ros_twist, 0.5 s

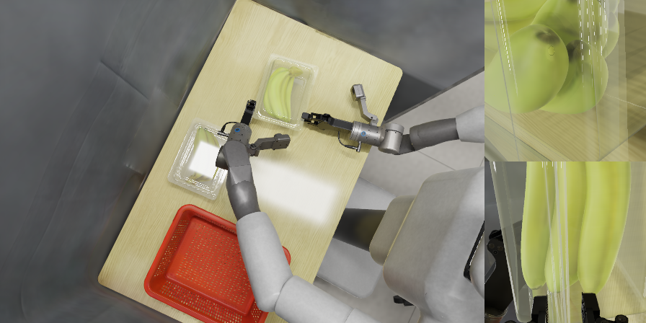R 336 -198 65, 97 20 -11, -10 -2 -99, 23. L 495 -165 59, 14 -77 -62, -9 61 -79, 0. Camera 390 119 1104, 5 -11 -99, -89 -46 1

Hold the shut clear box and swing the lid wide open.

right_twist: {linear: {x: 0.011, y: 0.003, z: 0.011}, angular: {x: 0.00, y: 0.01, z: 0.01}}
right_gripper: {position: 0.039}
left_twist: {linear: {x: -0.009, y: 0.001, z: 0.000}, angular: {x: 0.00, y: -0.02, z: 0.01}}
left_gripper: {position: 0.000}
